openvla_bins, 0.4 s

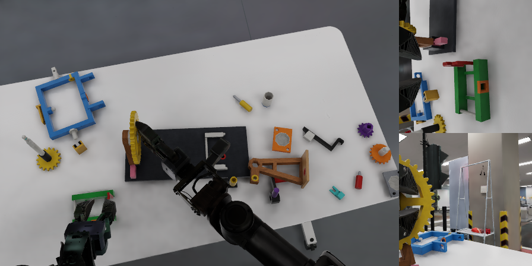R -156 -14 1029, -71 -65 26, 0 37 93, 20. L -242 164 981, -4 -41 91, -100 5 -2, 27. Camera 1099, 0 -37 -93

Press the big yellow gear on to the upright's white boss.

131 131 126 128 128 128 56 128 128 128 128 128 128 76
